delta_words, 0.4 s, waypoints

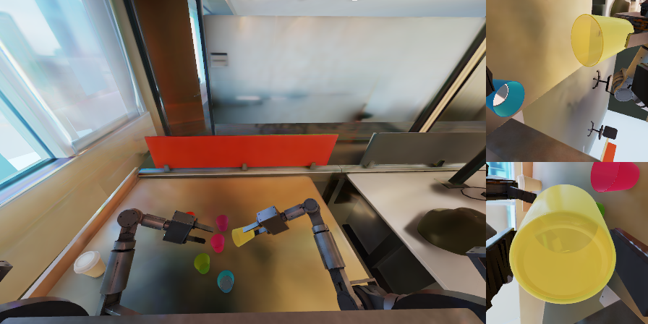R 30 676 399, -86 50 -11, 48 86 16, 59. L -162 672 380, 88 48 2, 48 -88 1, 96. Base. Camera 933, 0 58 82, 100 0 0

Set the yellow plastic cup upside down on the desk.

R right 37 down 50 away 9 tipaway 7 ccw 7 tipright 24 close 11 L left 20 down 40 near 12 tipnear 1 tipleft 26 B500500500
